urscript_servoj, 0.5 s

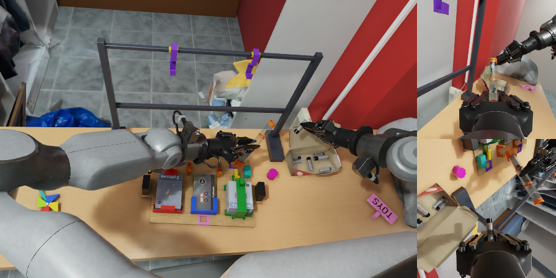R joints 32 -3 -83 131 -39 -4 -30, 479 -231 182, 73 31 -61, 26 70 66, 14. L joints 153 45 -88 -101 -84 -13 19, 440 -74 164, 17 -95 -26, -95 -23 21, 21. Camera 15 232 873, 53 -20 -83, -16 -98 14
servoj([0.5641, -0.0444, -1.4420, 2.2863, -0.6740, -0.0625, -0.5234]) # right
rq_move(216) # right
servoj([2.6717, 0.7812, -1.5297, -1.7691, -1.4643, -0.2263, 0.3342]) # left
rq_move(196) # left

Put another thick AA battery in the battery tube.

servoj([0.4904, -0.0293, -1.4576, 2.2768, -1.1196, -0.0934, -0.0827]) # right
rq_move(255) # right
rq_move(232) # left
